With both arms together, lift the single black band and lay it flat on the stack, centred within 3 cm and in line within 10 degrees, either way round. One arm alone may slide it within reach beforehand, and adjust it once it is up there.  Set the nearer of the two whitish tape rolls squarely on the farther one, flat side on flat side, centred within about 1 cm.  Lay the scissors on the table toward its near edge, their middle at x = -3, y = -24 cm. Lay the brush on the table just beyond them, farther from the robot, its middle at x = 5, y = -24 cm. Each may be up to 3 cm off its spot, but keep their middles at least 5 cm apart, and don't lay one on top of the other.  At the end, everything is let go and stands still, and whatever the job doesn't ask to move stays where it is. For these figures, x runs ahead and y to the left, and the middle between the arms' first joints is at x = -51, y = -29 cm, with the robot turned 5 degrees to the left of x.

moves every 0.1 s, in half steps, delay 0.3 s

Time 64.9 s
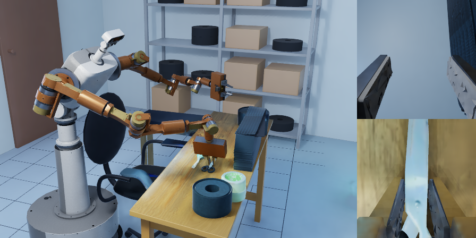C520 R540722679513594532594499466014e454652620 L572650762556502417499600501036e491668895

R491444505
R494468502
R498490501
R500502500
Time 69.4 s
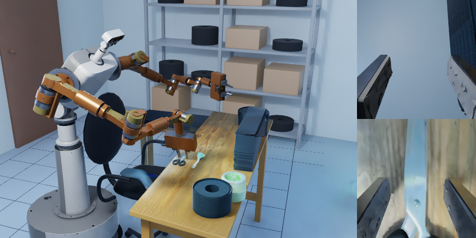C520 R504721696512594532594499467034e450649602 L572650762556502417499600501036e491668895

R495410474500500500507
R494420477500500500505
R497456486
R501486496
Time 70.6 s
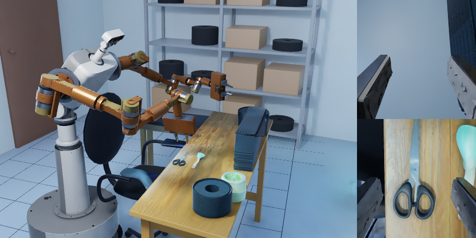C520 R503696691512594533594499467045e451637596 L572650762556502417499600501036e491668895

hold
hold
hold
hold
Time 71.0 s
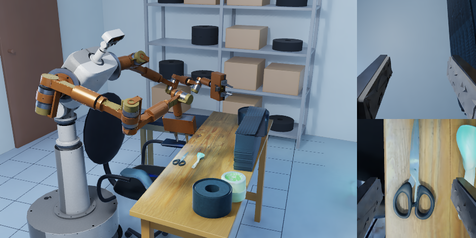C520 R503696691512594533594499467045e451637596 L572650762556502417499600501036e491668895

hold
hold
hold
hold
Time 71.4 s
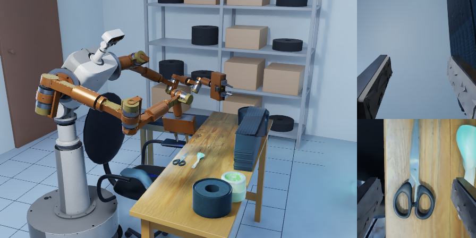C520 R503696691512594533594499467045e451637596 L572650762556502417499600501036e491668895

done
